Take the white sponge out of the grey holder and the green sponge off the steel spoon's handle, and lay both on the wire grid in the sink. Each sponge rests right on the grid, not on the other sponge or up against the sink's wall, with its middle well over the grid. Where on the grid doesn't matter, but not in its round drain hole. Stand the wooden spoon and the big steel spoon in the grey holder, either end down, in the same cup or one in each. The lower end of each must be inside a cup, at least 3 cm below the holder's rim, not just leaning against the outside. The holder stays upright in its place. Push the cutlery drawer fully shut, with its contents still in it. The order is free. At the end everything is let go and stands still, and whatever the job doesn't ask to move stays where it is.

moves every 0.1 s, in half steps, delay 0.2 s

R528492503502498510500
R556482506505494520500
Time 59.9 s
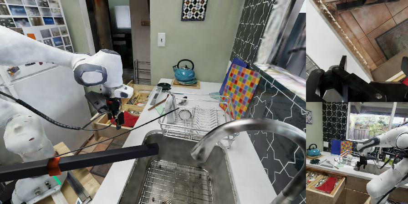C529 R451615392491600500437495577088e351517345

R599468512509490534500
R633456519512486544500
R657450528510482544500
R670448538506478540500
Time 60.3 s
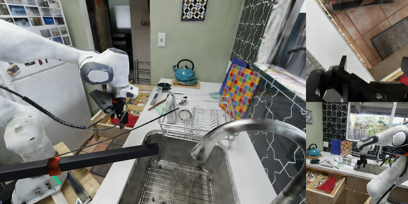C529 R458611392481598505436484575088e362515351

R672446550503474528500
R668442558501470520500
R661434566500466504500
R653426570500464494500
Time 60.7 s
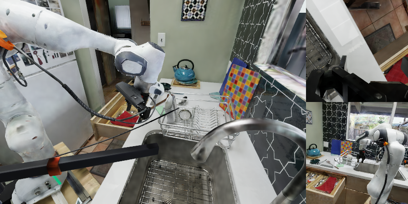C529 R480603397467594507432471567088e386514367

R641418575501462478500
R629414579501462468500
R615412582501462462500
R607414582500462456500
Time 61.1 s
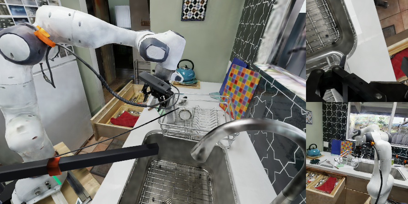C529 R502592409476597502417479552088e401519380

R595426566498466458500
R582440553497472464500
R557462530497480476500
R541480512495488486500
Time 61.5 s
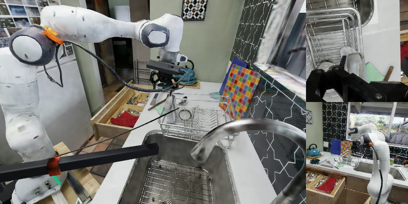C529 R513583420494600502408494540088e403521383

R528490501496492492500
R522494497496496494500
R520494497496496494500
R518492497496496494500
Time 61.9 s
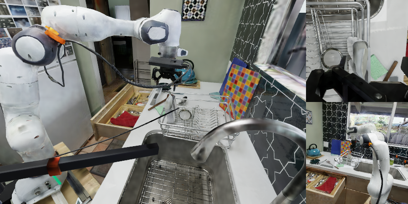C529 R516581421498600501407498536088e403521384

R514492497
R510494500
R506498500
hold
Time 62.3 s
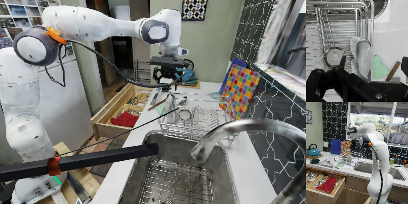C529 R518580421500600500406500535088e404522385

hold
hold
hold
hold
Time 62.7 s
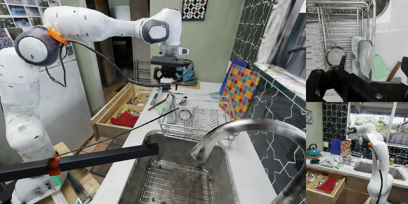C529 R518580421500600499406501535088e404522385

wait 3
R505520514502500500478
R513540528502502500478
R522570543502502502480
R524594557502502502491
R520604551
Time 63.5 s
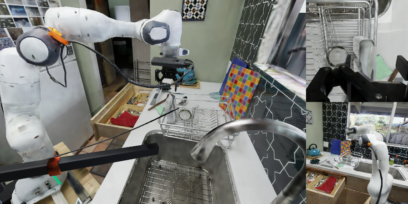C529 R520583423501600499406502534065e406523387

R512602542504504502500
R501588526504506504500
R493572516506508504500
R486544513508508502500
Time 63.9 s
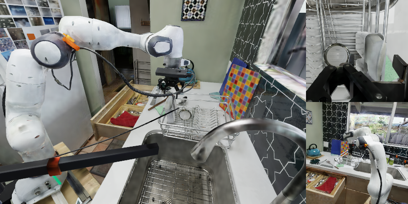C529 R524598428501600497406502533065e409527391

R484524513508506502500
R482510513508506502460
R482504513508506502460
R480502513508506502460
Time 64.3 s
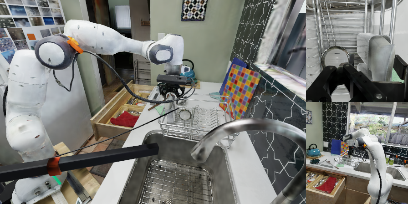C529 R525604428501600496406502533057e410528392

R480502513508506502460
R482502511506506502460
R486500505504504502469
R490498502504502502480
